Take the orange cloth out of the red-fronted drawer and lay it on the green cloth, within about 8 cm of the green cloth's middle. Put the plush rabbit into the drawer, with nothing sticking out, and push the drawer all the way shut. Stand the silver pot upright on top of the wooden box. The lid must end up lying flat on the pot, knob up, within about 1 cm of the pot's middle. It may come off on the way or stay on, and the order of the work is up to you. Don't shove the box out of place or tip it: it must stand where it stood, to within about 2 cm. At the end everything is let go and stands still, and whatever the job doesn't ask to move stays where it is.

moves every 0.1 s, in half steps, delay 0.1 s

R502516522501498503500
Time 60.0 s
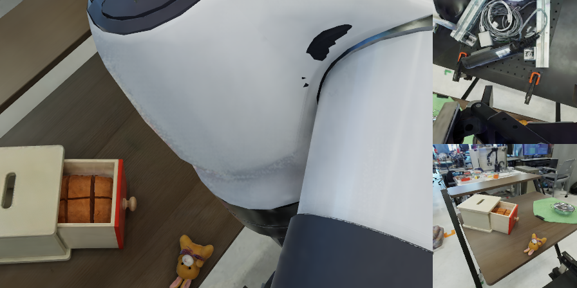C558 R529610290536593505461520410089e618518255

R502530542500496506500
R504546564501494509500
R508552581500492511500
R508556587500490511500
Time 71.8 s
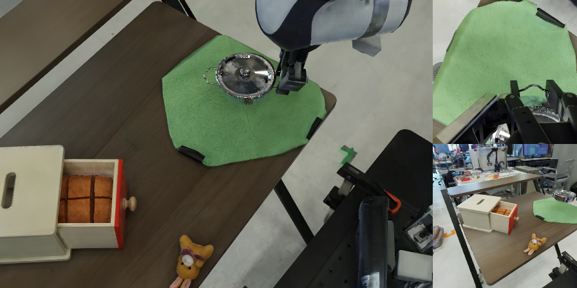C558 R528680392486599501495500400036e577535319

R424450454
R445456460
R446456457499498497490
R445460454
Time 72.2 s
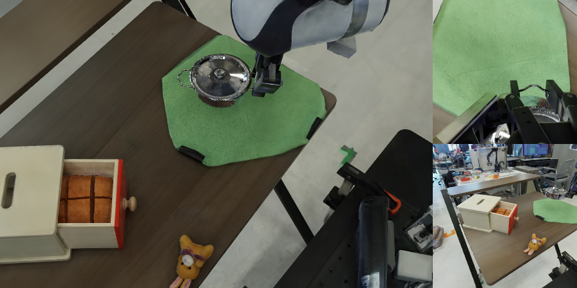C558 R518676388485599501496500400036e575533316

R436462450
R427464446
R425468446500498500490
R425472446
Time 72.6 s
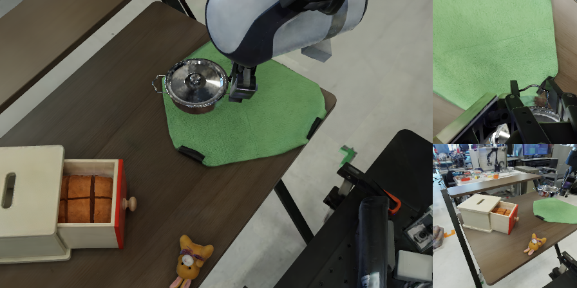C558 R507672382486599500497500400036e573532312

R427478446
R428480449
R426482448
R425486450499498497490
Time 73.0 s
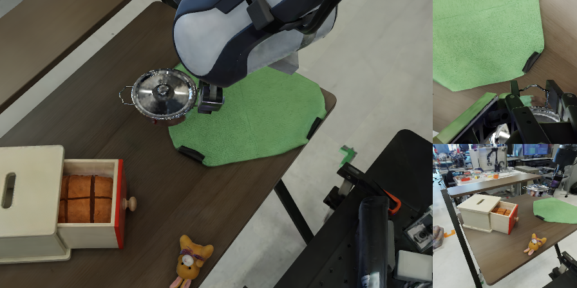C558 R494670373485599501499500400036e569532309

R423488451
R422492453
R419496454
R419498456
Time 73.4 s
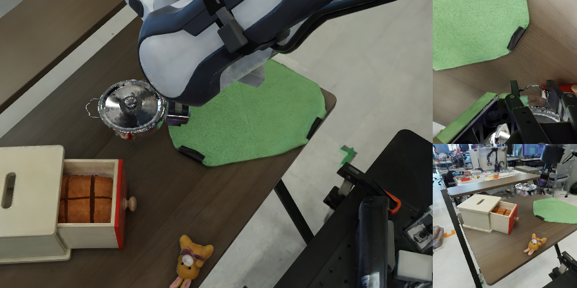C558 R484668367485599500500500400036e566533307

R419498456499498497490
R419498456
R416496457
R416496457
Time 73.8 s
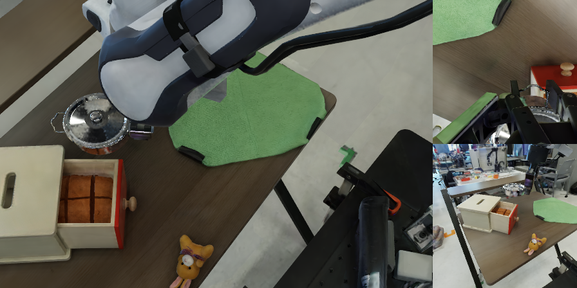C558 R472667360486599500501500400036e561535306

R416496457
R417498455499498497490
R415498454
R415498454
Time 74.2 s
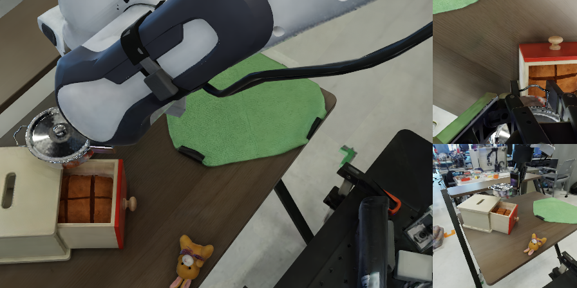C558 R460666353486599500502500400036e556538304

R414498456
R414500456501498498490
R414502456
R412502456
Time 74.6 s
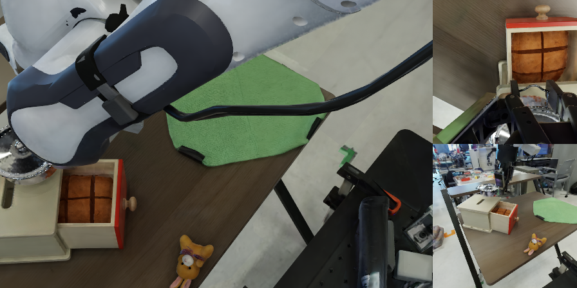C558 R447665346486599500503500400036e550542302

R425514463
R435526469
R457538483
R475546492
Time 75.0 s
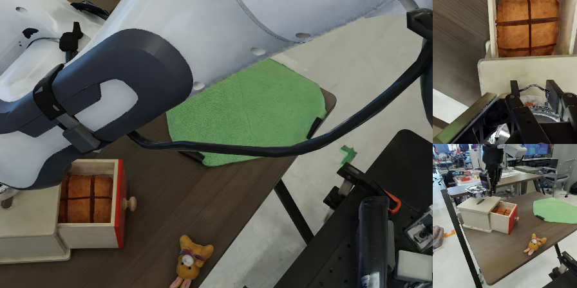C558 R438666341486599500504500400036e545546302

R486540497
R491530501
R489516500
R489506500
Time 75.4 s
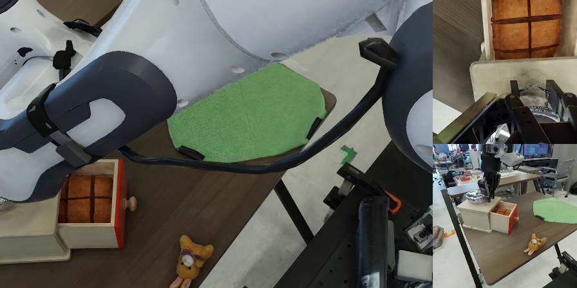C558 R437672340487599499503499400036e542550302

R492506499
R494504500
R494504498502500501519
R494504498502500501519
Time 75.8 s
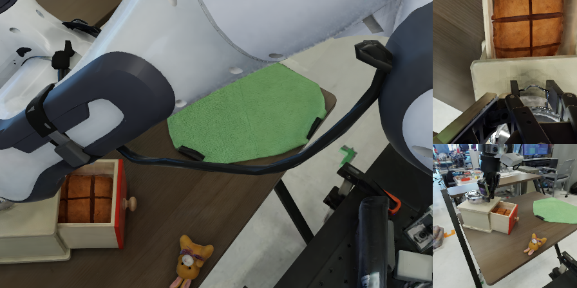C558 R436672340487599499503499400036e542551302

R496504498502500501519
R496504498502500501512
hold
hold
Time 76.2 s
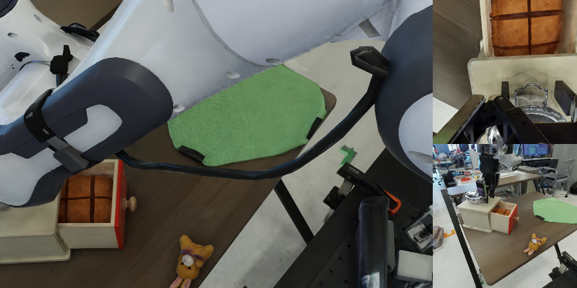C558 R436673340486599499503500400055e542551302

R501498503
R501498503
hold
hold
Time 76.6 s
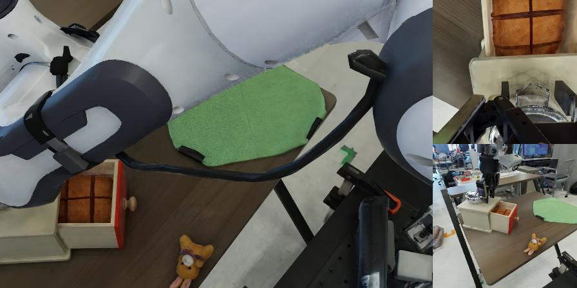C558 R436673340486599500503500400055e541551302

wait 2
R526494500500500496500
R551488501500500489500
R571482501500500485500
R581478497499500482500
R581472492498500484500
R569474489499500487500
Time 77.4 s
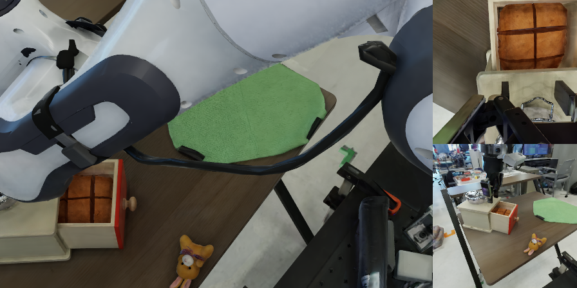C558 R442672342492600501503501400055e543549302

R563476489498500488500
R559480487498500488500
R555482488498500488500
R552482489497500490500
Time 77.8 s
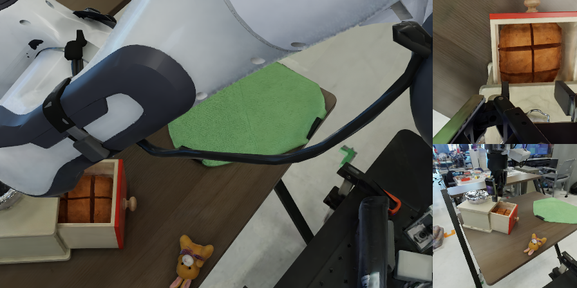C558 R447671342495600501503501400055e545546301

R549482490497500490500
R549484490497500490500
R548484489497500490500
R541484489499500493500
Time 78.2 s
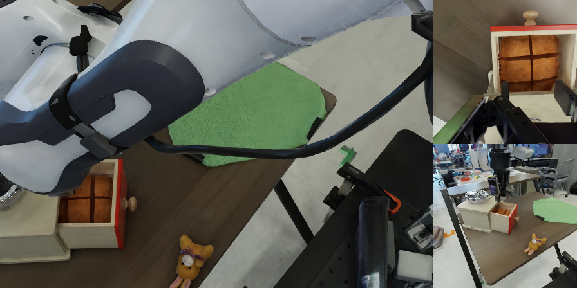C558 R450670342497600501503501400055e546544300

R535486488499500493500
R531486489498500495500
R528488490
R528488490
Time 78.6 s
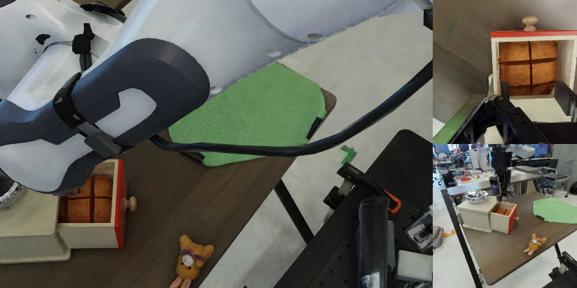C558 R451670342498600501503501400055e547543300

R526490489
R523490490
R516490493
R510494497
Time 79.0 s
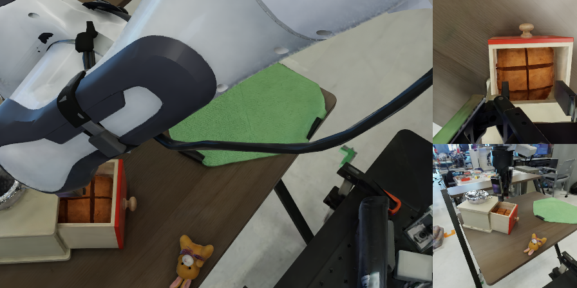C558 R454668341500600500504500400055e548542300

hold
hold
R496504500
R494504500
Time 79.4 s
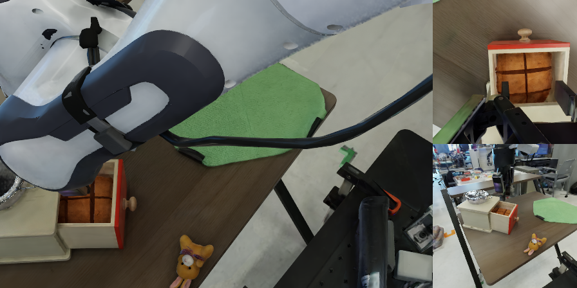C558 R455668341500600500503500400055e549541299

R494504500
R494504500
R494504500
R494504500
R496504500
R495504502
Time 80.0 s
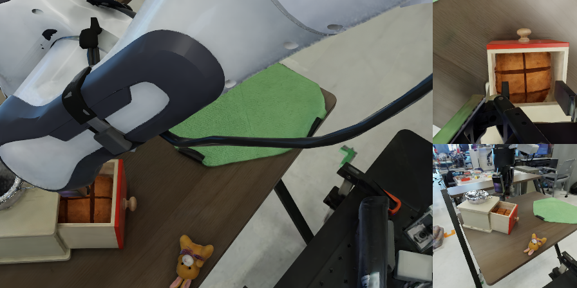C558 R455668340500600500503500400055e549541299

R495504502
R495504502
R495502502
R495502502
R495500502
R495500502
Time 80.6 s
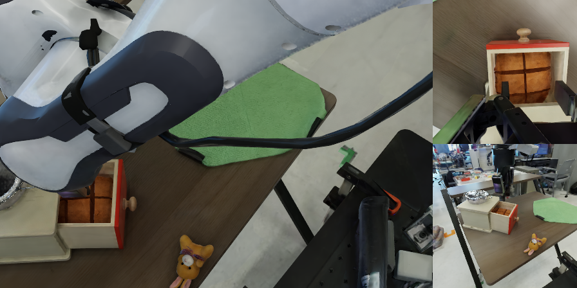C558 R455668340500600500503500400055e549541300

hold
hold
hold
hold
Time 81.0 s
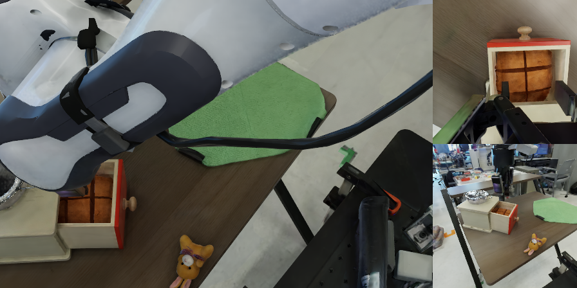C558 R454668341500600500503500400055e548542300

hold
R503526499
R503554497
R502574496500498500500
R502584496
R501580498502496501500
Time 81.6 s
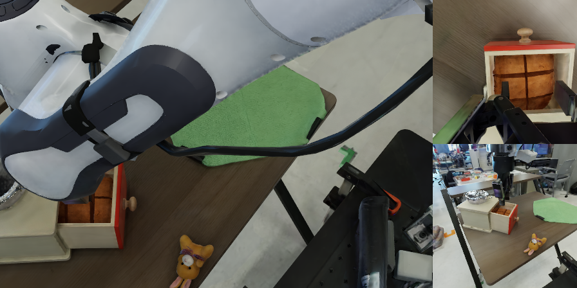C558 R455676340501600499504499400055e546545301

R499570497
R497558501
R495548502
R495536502
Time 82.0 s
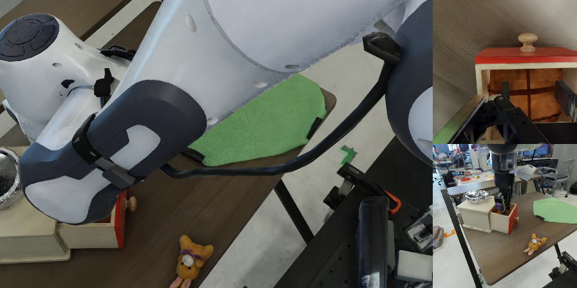C558 R455686339501600499505499400055e543549303

R494528504
R496516505
R498512504
R498508504502498501460
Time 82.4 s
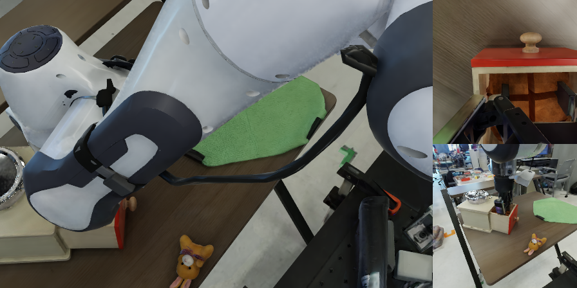C558 R455689339501600500505500400055e542552303

R499508502502498501460
R499508502502498501460
R505514498500500500460
R510522496499500497468
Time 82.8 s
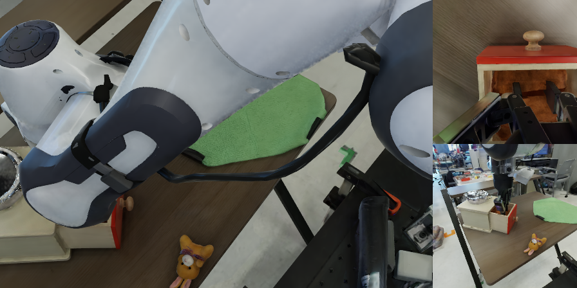C558 R453687340499600500505500400029e542551303

R512524496499500497475
R511524494499500497476
R511524494499500497476
R511524494
